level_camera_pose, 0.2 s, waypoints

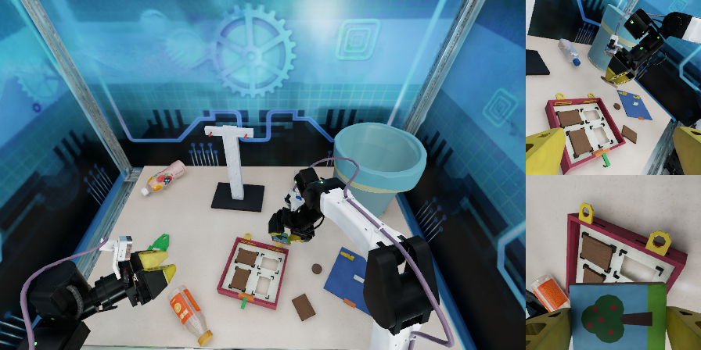R 48 668 390, -51 86 1, 86 51 1, 61. L -225 544 251, 81 15 57, 55 -54 -64, 76. Camera 807, -1 72 69, 100 1 0
R512667348449586501586551501061 L444636313581515557555446436076

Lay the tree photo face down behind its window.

R501657341435576491576564494021 L446629312583503556549448430075
